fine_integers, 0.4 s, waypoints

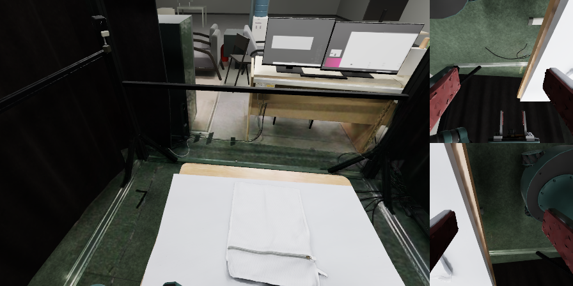R 358 -279 96, 3 20 -98, -98 17 0, 62. L 370 21 104, -9 -61 -79, 99 -17 1, 61. Base. Head 0 38. Camera 304 2 714, 78 0 -62, 0 -100 0
35825,-27946,9628,-19175,22837,1986,6195,37048,2133,10356,20060,16872,-6805,6132,0,0,0,2,6669

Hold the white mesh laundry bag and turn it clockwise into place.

35803,-27925,9623,-19203,22816,2001,6038,37051,2131,10361,20054,16861,-6786,5965,1974,-352,30,0,6661
